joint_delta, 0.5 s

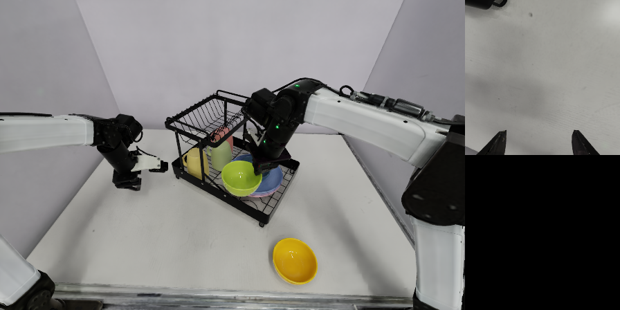R joints 45 119 118 -74 -3 24, 313 -67 183, 13 22 -97, -40 90 15, 5. L joints -16 98 69 -47 -4 61, 349 316 93, 25 1 -97, -95 -22 -24, 59. Camera -90 4 591, 76 0 -66, 2 -100 1

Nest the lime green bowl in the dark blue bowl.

R413580611467517528495 L500500500500500500501
